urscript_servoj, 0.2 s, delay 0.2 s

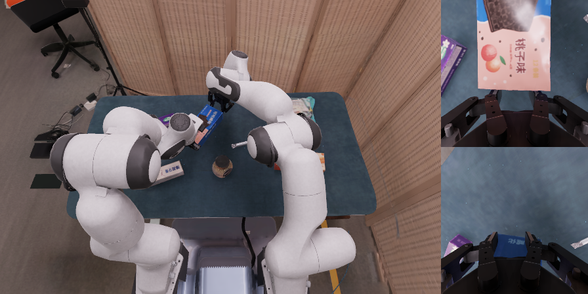R joints 14 49 8 -72 15 120 -5, 681 63 109, -12 30 -95, -49 -85 -21, 45. L joints -2 5 -2 -151 38 172 -56, 479 180 104, 31 6 -95, -49 -85 -21, 45. Camera -124 -10 1124, 50 4 -86, 6 -100 -1
servoj([0.2525, 0.8580, 0.1374, -1.2629, 0.2552, 2.0864, -0.0836]) # right
rq_move(119) # right
servoj([-0.0402, 0.0823, -0.0361, -2.6412, 0.6691, 3.0001, -0.9694]) # left
rq_move(121) # left

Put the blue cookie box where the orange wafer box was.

servoj([0.3101, 0.7856, 0.1483, -1.4041, 0.2801, 2.1926, 0.0354]) # right
rq_move(120) # right
servoj([0.0736, 0.0172, -0.0441, -2.7599, 0.3853, 3.1083, -0.5153]) # left
rq_move(120) # left
